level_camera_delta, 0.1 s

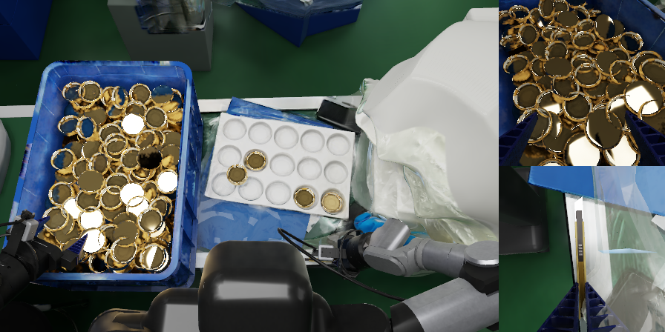R 246 1282 195, -33 94 1, 5 0 100, 10. L -435 962 222, 32 60 73, 92 0 -40, 103. Camera 1304, -1 93 36, 100 1 0

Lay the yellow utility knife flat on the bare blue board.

R496466503501500500490
